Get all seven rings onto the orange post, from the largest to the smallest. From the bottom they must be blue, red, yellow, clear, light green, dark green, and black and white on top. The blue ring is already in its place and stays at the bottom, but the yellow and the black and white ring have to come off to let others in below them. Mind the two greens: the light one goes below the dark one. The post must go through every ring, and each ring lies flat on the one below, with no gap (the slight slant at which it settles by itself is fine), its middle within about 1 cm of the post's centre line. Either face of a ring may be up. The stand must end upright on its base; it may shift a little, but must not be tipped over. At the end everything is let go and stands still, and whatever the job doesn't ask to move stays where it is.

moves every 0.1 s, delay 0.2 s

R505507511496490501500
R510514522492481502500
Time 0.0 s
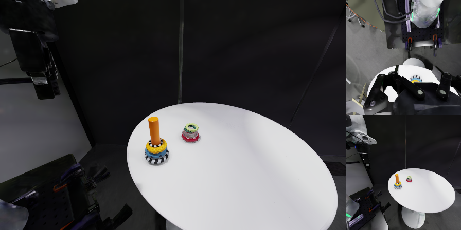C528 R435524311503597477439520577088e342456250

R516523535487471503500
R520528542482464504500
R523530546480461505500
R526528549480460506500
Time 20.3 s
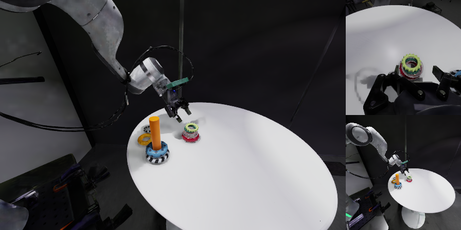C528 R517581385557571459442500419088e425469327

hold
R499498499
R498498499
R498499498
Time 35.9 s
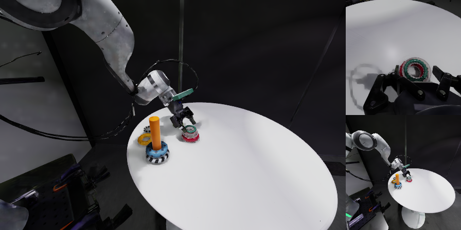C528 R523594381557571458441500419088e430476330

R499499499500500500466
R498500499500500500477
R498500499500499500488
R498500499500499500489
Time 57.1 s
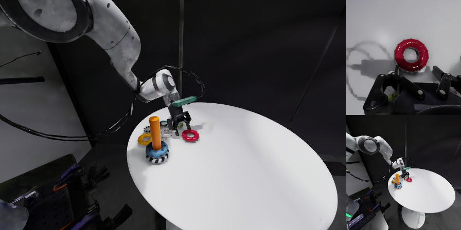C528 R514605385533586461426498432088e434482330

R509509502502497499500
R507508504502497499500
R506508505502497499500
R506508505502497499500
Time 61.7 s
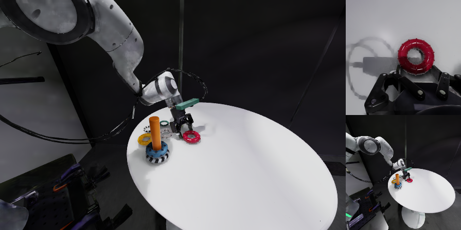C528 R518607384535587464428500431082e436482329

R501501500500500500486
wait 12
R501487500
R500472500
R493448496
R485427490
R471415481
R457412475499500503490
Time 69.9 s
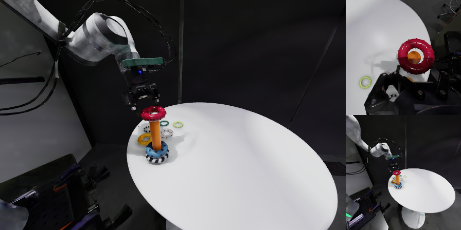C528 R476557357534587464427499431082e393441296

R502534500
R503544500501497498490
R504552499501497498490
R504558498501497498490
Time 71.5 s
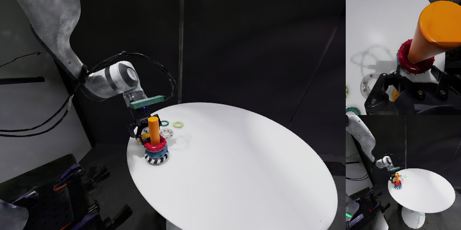C528 R475592355533586462426498432082e412450309

R501504501
R499503500
R498501499
R498500499
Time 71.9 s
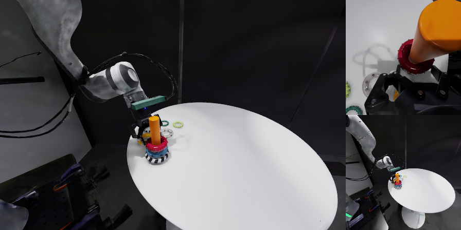C528 R476593356534587464428500431082e412450309

R499499499
hold
hold
hold
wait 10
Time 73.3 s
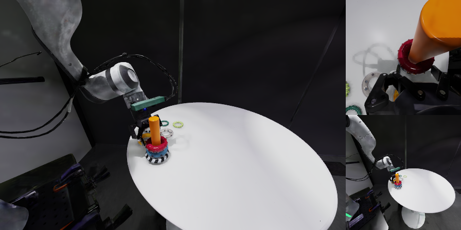C528 R476593356534587464428500431082e412451309

R500499500500500500514
R500499500500500500506
R500500500500500500506
hold
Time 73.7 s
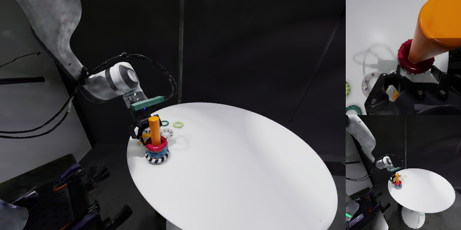C528 R476593356535587464428500431084e412450309

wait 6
R491499509
R482498518
R470498532499499499500
R461499541497498498500
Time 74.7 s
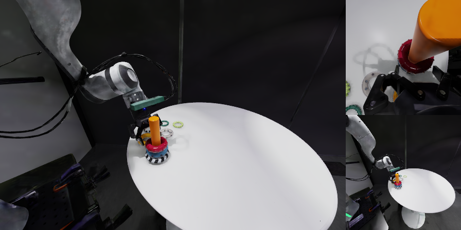C528 R475593357535587464428500431088e411450310

R455504548492495494500
R453511553488492489500
R459518551486490487500
R466523548486490487500
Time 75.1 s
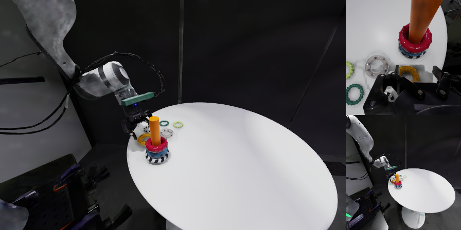C528 R464592367540584465432502427088e408451314

R478522538489493490500
R488519530491495492500
R498513520494498495500
R503509512496500497500
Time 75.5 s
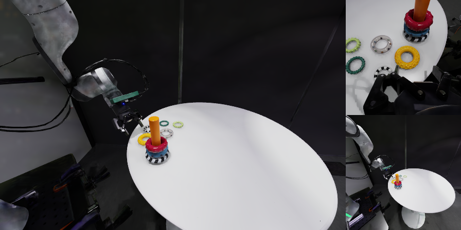C528 R451596379554575461441501419088e406457325

R505505508497501498500
R505503505497501499500
R504503504
R503504504
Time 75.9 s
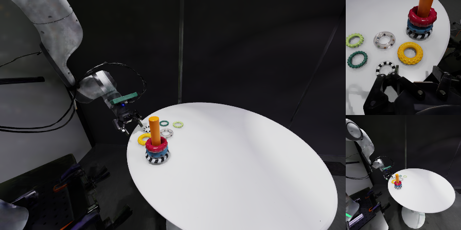C528 R450598382557572461442501418088e406460330

R501504504
R500504503
R500503502
hold
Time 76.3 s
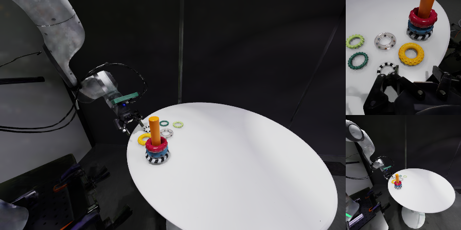C528 R451598383557571459441500419088e407461331

hold
R501498499
R500498499
R500498499
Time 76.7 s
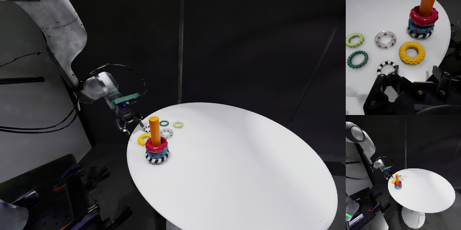C528 R451599383557571458441500419088e407463332

R500498499
R500498499
R500498499
R500498499
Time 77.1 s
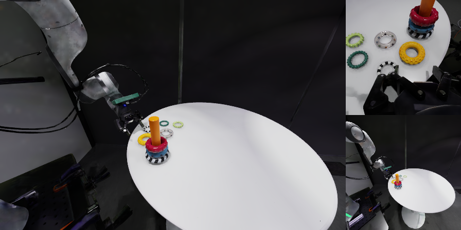C528 R451599383557571458441499419088e408463332

R500498499
R500498499
R499498499
R499498499
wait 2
R499500498
R499500498
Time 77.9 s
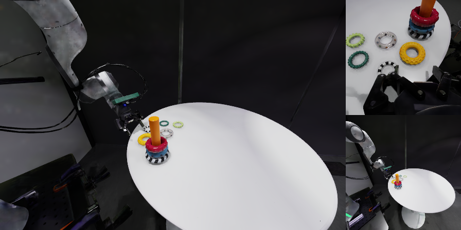C528 R451599384557571458442499419088e408462332

R499500498
R508508493
R518515488
R526520483
R531524482
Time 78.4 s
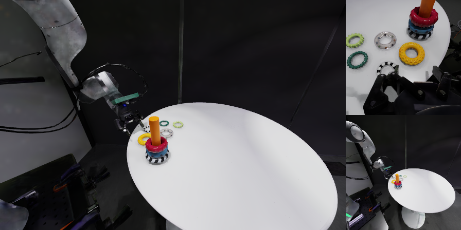C528 R452599382557570458442499419088e408462331

R528522485
R523519488
R518515492
R515512494
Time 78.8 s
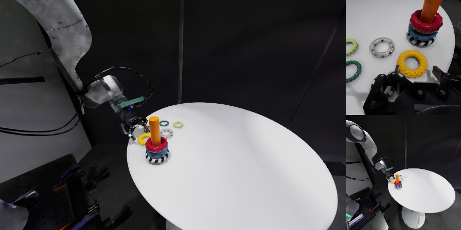C528 R460602376557570457441498419088e411463330

R510511498
R507510500
R504509502
R503509503
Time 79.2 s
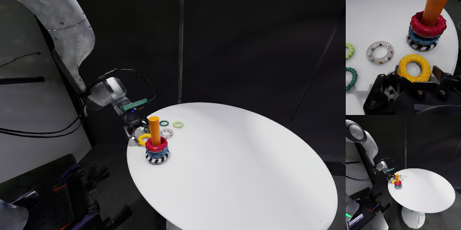C528 R464603373557570457441499419088e413463329

R503509504
R502508503
R502506502
R501504502
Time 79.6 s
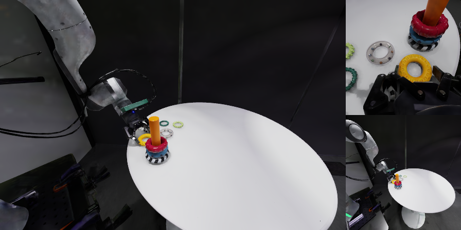C528 R465604373557571458442499419088e413463329

R501502503
R500501503
R500500503
R500500503
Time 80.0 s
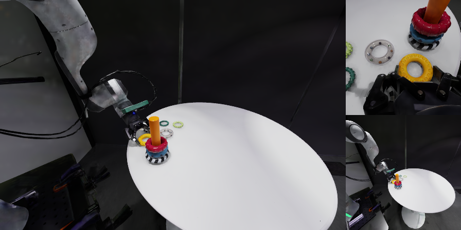C528 R465606373557571458442499419088e413464330

R501499502
R501499501
R500500500
hold
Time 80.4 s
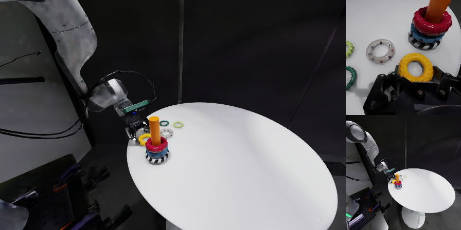C528 R465606374557571459442499418088e413464330

hold
hold
hold
R500499499500500499476
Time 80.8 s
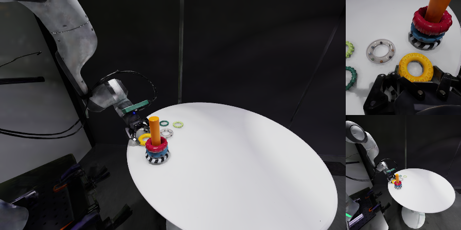C528 R465606374557571459442499419088e413464330

R500499499500500499476
R500499499500500499478
R501499499500500500484
R501499499500500500484
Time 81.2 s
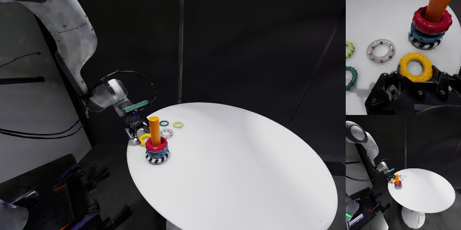C528 R465606374557571459442500419079e413464330

R500499499500500500484
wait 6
R500483499
R500467499
R498440495
R494419490
R489405482
R486399475
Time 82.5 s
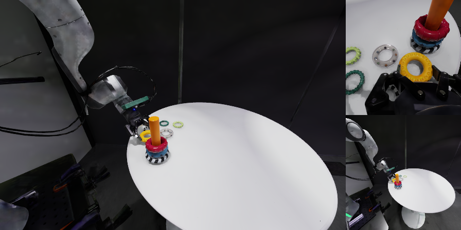C528 R467598375559570459442502419079e410460327

R485399470499500503490
R484401468499500503490
R500411470499499503490
R517421474499499504490
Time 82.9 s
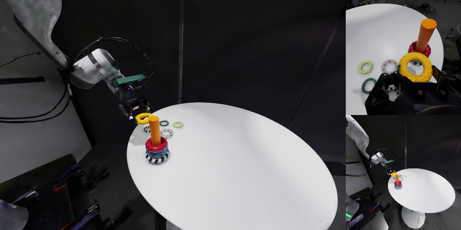C528 R466570373559569459441503419079e400448312

R530457466499499504490
R537490457499500505490
R532515455499500505490
R528526459500499505490
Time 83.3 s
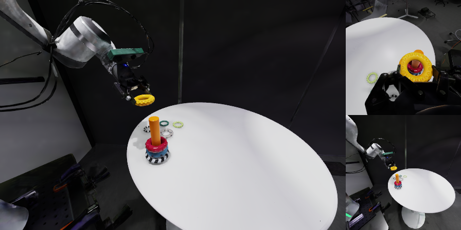C528 R472547365560569459441503419079e390441298

R519523470500497503490
R514517479501497503490
R507509490501496502490
R503504497501497502490
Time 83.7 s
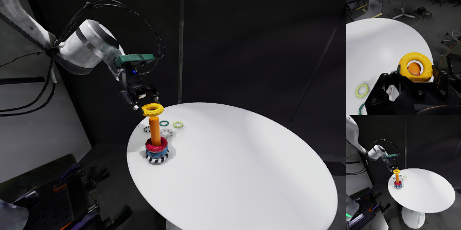C528 R481553353557569456439500421079e392441296

R501501501501497502490
R501500502501497502490
R501500502501497502490
R501500502501497502490
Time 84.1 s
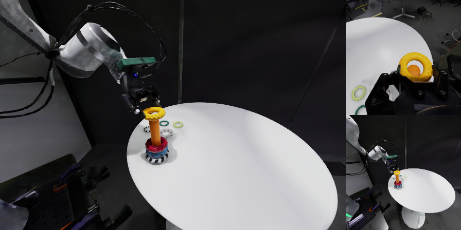C528 R482555350557569457440500420079e392441295

hold
hold
R500499498
R499499498
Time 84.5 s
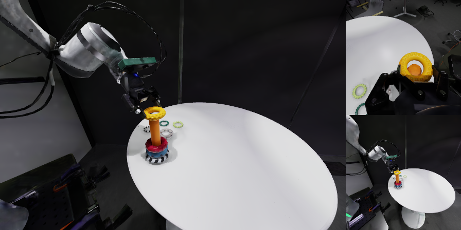C528 R482555351557570458441500419079e392441295

R498499499
R498499500
hold
hold
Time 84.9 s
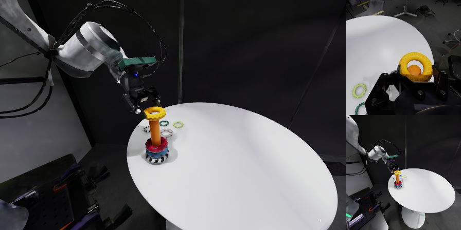C528 R482555351557571459442500419079e392441295

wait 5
R498503501
R497506501
R497511500
R498515500
R499519501
R501522502
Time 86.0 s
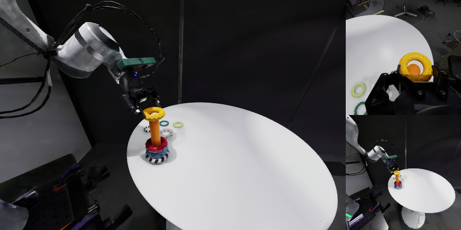C528 R482556351557571459442499418079e391441295

R503532502
R504540502
R505550501
R506556501
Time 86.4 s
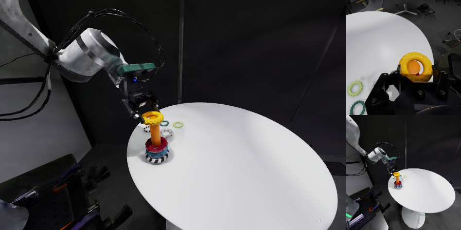C528 R480561350556572459443498418079e393442297

R507555500
R507552500
R508543501501502498490
R509534503501502498490
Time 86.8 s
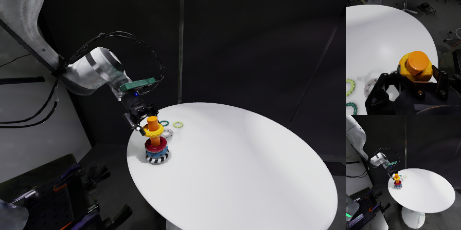C528 R479575350556571459443498418079e400444303

R510522505501501497490
R511513505502501497490
R511508505502501497490
R510505504501501498490
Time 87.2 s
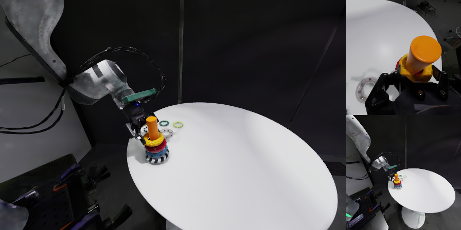C528 R479584349556572458442498418079e405447307

R510504504
R509505504
R508505503
R505505502
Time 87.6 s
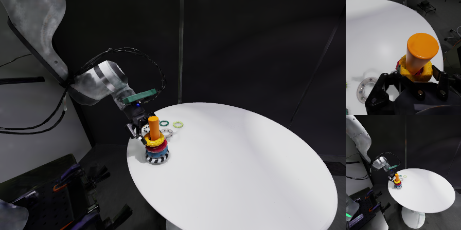C528 R480584350556571459442498418079e406448308

R503503502
hold
hold
R499498500
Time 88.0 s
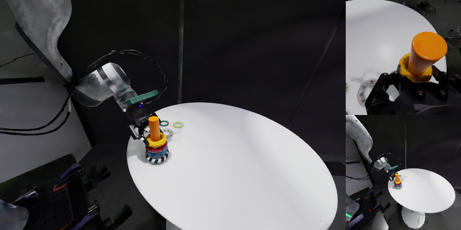C528 R482586350557571458442499419079e407449309

R498498499
R498498499
R498498499
R498498499
R498498499
R499498499
R499498498
R499498498
R499498498
